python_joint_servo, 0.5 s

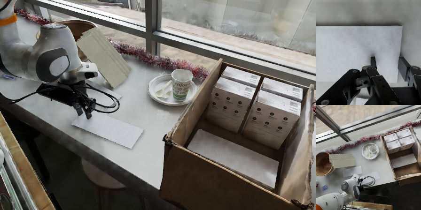R joints 24 25 -13 -160 -14 186 6, 338 66 14, 1 -5 -100, -36 93 -6, 40. Camera 134 -542 603, 52 53 -68, 73 -69 2
arm.servo_j([0.413, 0.435, -0.230, -2.788, -0.250, 3.245, 0.103])
arm.gripper.move(0.040)

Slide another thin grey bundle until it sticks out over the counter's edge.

arm.servo_j([0.281, 0.438, -0.230, -2.769, -0.307, 3.240, 0.022])
